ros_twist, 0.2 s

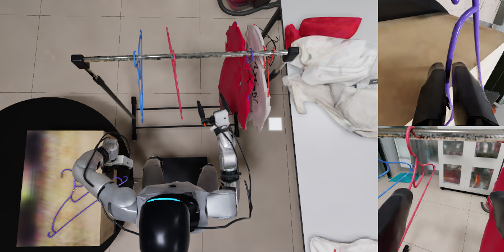R 352 -141 908, 95 29 -9, 29 -96 -2, 77. L 83 272 710, -70 19 -69, -71 -6 70, 4. Camera 86 -25 1863, 18 -4 -98, -3 -100 3

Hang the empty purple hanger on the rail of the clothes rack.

right_twist: {linear: {x: 0.000, y: 0.000, z: 0.000}, angular: {x: 0.00, y: 0.00, z: 0.00}}
right_gripper: {position: 0.077}
left_twist: {linear: {x: 0.001, y: 0.001, z: 0.017}, angular: {x: 0.00, y: 0.00, z: 0.00}}
left_gripper: {position: 0.000}
